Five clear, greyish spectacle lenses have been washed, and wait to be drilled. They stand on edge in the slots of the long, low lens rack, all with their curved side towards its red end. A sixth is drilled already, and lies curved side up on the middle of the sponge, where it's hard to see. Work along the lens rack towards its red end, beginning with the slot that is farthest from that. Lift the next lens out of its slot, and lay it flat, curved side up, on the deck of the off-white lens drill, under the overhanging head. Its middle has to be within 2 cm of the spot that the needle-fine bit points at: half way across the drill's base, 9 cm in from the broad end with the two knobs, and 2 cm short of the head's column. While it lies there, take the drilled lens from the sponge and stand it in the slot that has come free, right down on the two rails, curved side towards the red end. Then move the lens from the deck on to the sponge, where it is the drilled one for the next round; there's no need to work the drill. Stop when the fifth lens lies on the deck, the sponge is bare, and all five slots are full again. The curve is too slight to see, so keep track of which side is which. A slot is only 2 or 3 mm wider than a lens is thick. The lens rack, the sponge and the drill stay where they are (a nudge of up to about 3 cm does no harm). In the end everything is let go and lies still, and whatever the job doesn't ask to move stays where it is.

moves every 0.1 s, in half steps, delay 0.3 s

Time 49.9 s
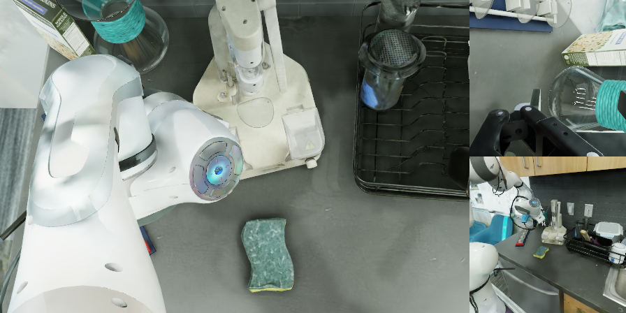C571 R440690345447564556469425558082e479583217

R563484446527458465500
R565486447527460465500
R565488447528462463500
R568490446527462462500
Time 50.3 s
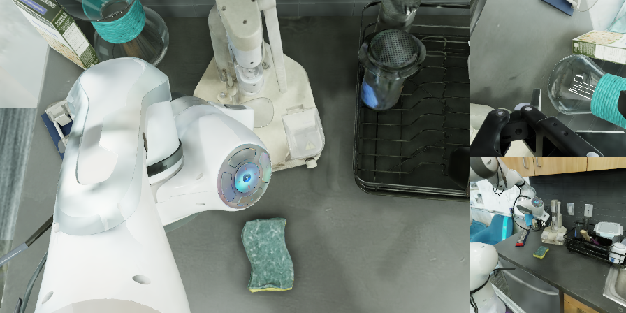C571 R449689343450566556447426540082e482581215

R570492447527464462500
R570492447526466460500
R572494447526466460500
R571494448524468459500
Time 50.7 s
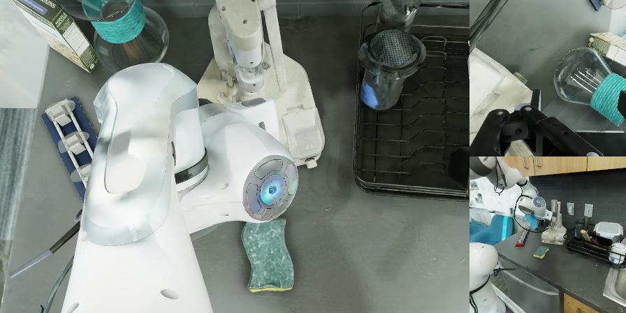C571 R459690340454568558427434520082e485579212

R571496448524470459500
R574496452524472459500
R574498452521472459500
R575500458518472457500
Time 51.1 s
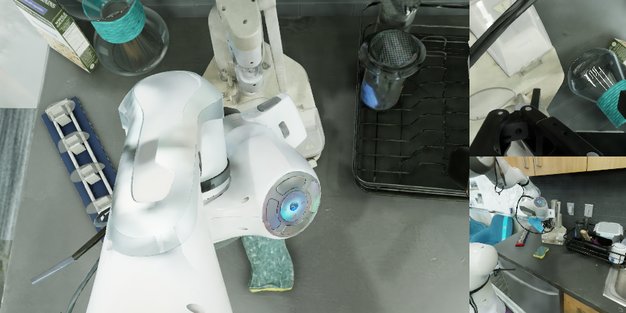C571 R471691338462571560412452501082e487578210

R577502461516474456500
R570510476515476458500
R565516492513478458500
R538524510508482465500
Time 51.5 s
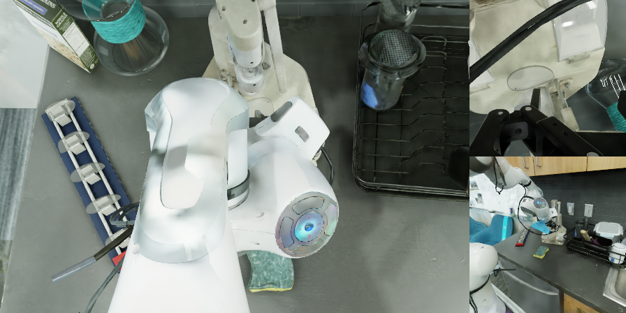C571 R483693336472573563404475486082e488578210

R519530526505486474500
R503528533502490482500
R496528533502494489500
R493526529501496491500
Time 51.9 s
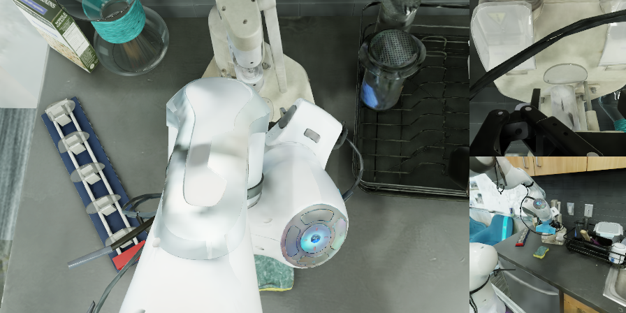C571 R490694336480574564403494477082e488579212

R493522522502496494500
R496514514
R495512508
R497512505
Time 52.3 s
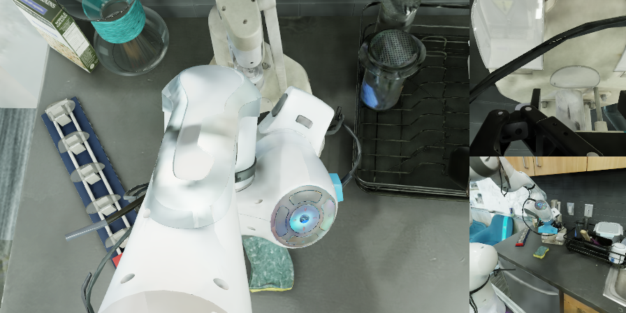C571 R490698341483575564403499475082e485582217

R496510502
R497512501
R496512500
R497510498
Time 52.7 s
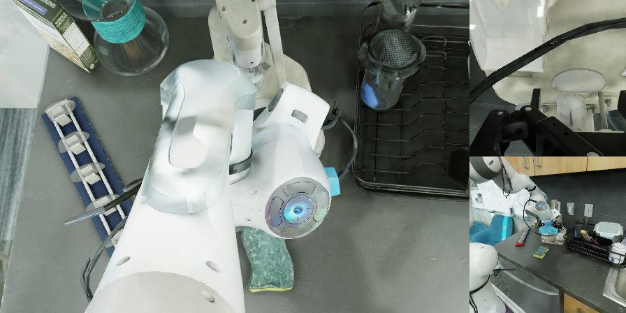C571 R489700343483575564403500475082e484584219

R497508498
R497504498
R498500496
R496498495
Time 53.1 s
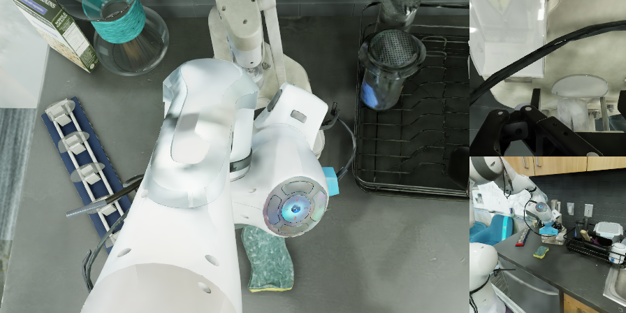C571 R489702344484575564403500475082e483585221

R496498495
R497498493
R496498495
R496498495
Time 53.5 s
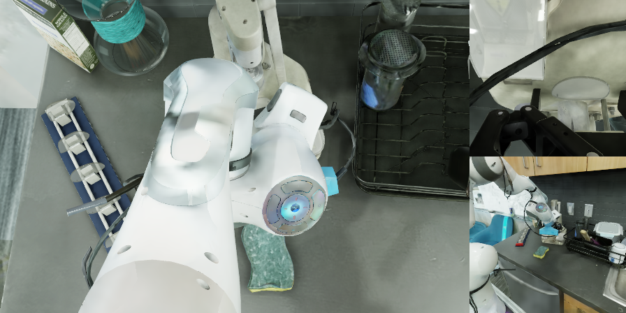C571 R489703344484575564403501475082e483585221

R499496494
R500496496
R502496494
R502498494
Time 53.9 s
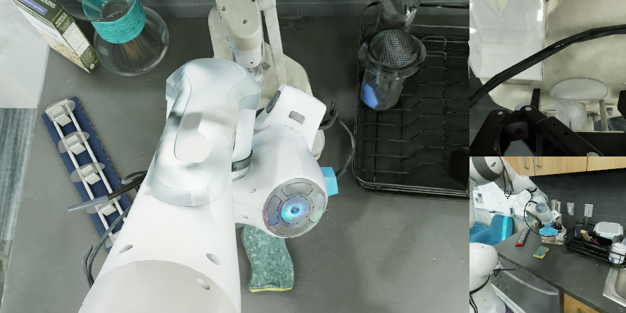C571 R489703344483575564403501474082e483585221

R499498494
R497498493
R497498493
R499496494
